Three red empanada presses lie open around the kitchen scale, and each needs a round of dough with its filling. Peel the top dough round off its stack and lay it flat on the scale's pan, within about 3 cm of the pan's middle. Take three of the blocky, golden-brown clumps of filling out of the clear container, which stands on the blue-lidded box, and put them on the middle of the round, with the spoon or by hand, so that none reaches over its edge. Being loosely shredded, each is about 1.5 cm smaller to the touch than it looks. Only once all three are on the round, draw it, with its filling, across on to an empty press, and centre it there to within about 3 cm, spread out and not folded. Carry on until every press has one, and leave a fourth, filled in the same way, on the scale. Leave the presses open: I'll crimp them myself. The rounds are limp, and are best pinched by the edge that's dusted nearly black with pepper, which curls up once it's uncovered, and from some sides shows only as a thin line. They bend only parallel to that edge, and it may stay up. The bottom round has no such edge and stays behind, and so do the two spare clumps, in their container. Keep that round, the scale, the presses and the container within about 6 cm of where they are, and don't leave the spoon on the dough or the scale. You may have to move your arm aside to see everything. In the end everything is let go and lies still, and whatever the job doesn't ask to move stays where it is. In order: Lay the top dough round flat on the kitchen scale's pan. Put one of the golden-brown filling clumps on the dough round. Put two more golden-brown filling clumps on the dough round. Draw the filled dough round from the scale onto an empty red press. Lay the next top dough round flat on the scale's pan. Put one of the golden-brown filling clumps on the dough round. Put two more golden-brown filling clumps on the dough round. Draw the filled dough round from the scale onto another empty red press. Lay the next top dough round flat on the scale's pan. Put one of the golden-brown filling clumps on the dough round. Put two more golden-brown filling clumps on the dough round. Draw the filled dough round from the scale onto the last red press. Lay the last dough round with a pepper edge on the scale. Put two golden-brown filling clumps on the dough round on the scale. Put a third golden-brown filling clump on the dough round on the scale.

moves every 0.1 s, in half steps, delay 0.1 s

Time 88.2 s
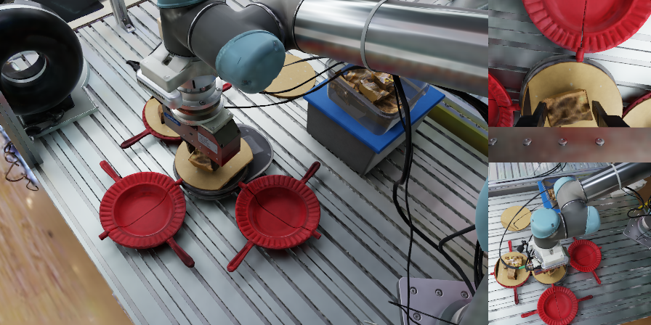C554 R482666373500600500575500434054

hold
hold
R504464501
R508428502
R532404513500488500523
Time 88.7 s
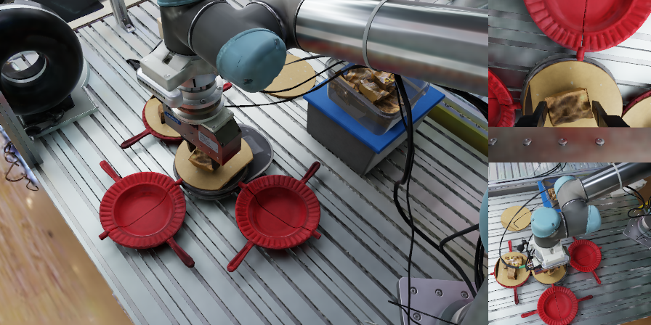C554 R482662373500600500575500434054

R552410521500474500523
R575416528500464500512
R581420529500462500500
R587424531500460500500
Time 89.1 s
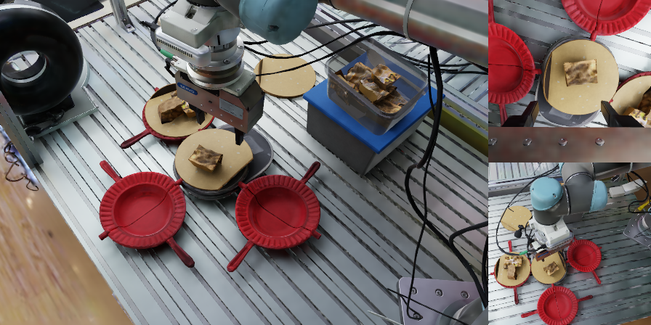C554 R492646376500600500585500447076

R586424533500460500500
R587424531500460500500
R586422533500462500500
R555450520500476500500
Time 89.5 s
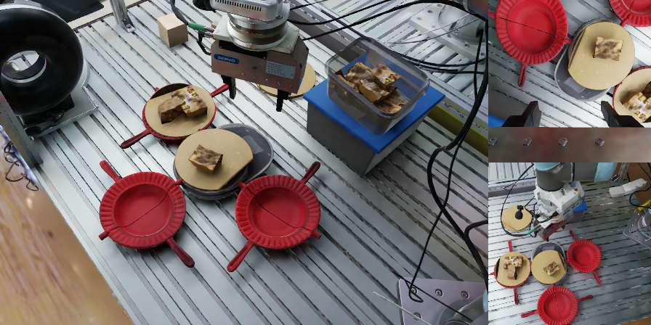C554 R508632382500600500596499470076

R522480510500490500500
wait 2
R501502502
R509500507500494500500
R521500514500488500500
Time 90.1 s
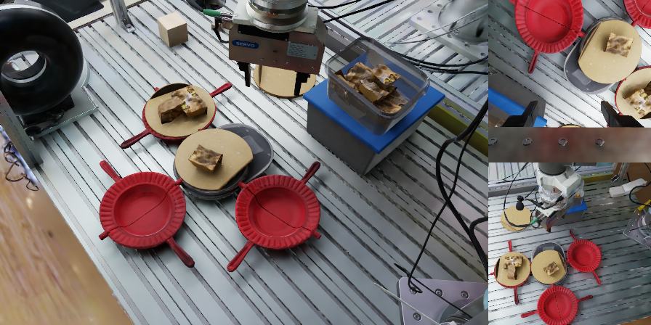C554 R513627384500600500598500478076

R534500520500482500500
R543500523500480500500
R553500527500474500500
R560500531500470500500
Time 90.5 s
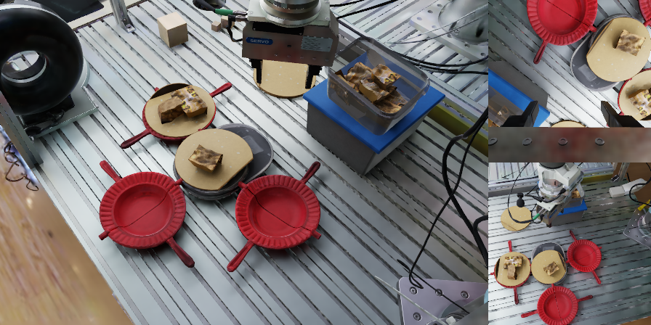C554 R519627388500600500599500489076

R568498532500466500500
R572498531500464500500
R577498530500462500500
R579500531500460500500
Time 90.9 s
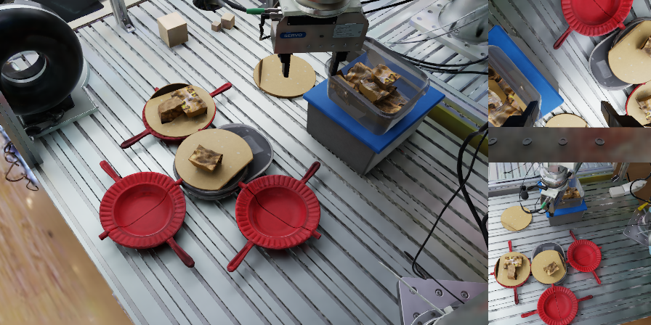C554 R531627394500600500599500512076

R582500527500460500500
R580500525500460500500
R579498520500462500500
R576498517500464500500
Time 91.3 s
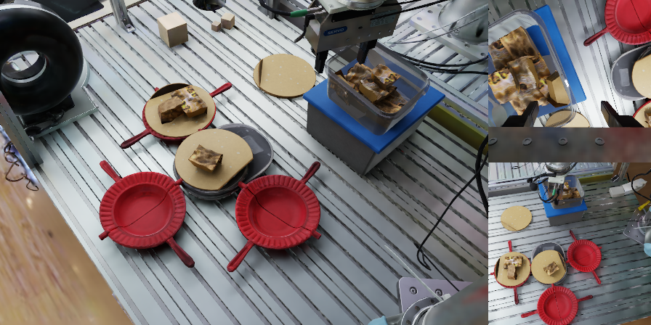C554 R546627399500600500593500537076

R573500514500464500500
R566500510498466499500
R560500509498470501500
R552500507499476502500
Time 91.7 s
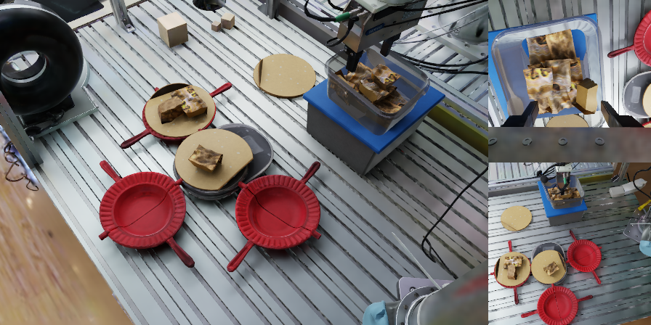C554 R559627402500600500582500557076

R542498506502480501500
R530500502500486500500
R518500501500490500500
R508500500
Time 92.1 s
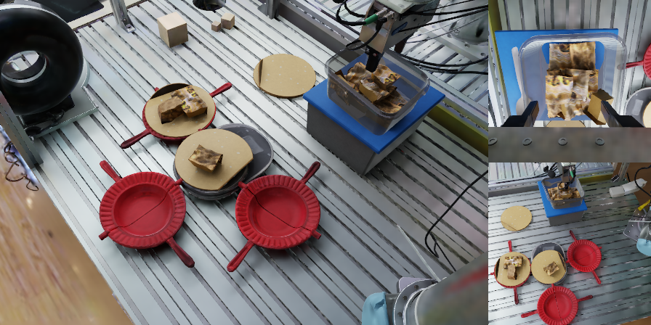C554 R566627402500600500575500566076

hold
hold
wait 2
R502512501
R502524501
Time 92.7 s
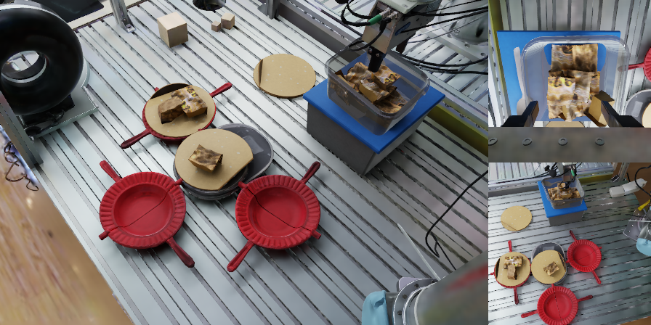C554 R566627403500600500574500567076

R501526498
R501524498
R501526498
R500526500
